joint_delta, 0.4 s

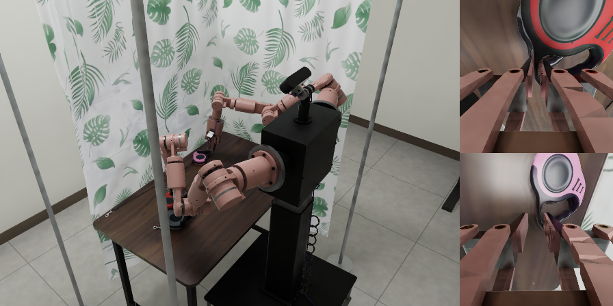R joints -35 110 -92 47 -6 -90 112, 569 -231 70, 17 2 -98, 97 14 17, 21. L joints -121 -101 110 -111 -27 130 -136, 369 229 125, -5 -20 -98, 98 -17 -1, 7. Camera -590 1210 1295, 48 -67 -56, -81 -58 0

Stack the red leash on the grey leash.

R499502500502500497499501 L508514492481494514508493
